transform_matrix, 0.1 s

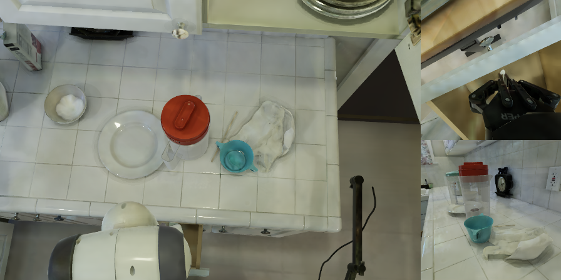R 242 41 60, -4 3 -100, 47 88 1, 11. Camera 229 -123 1378, 27 0 -96, 2 -100 0
matrix: -0.882 0.470 -0.038 0.242 0.470 0.882 0.028 0.041 0.047 0.007 -0.999 0.060; gripper: 0.011

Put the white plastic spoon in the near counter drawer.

matrix: -0.882 0.469 -0.037 0.242 0.468 0.883 0.029 0.041 0.046 0.008 -0.999 0.060; gripper: 0.003
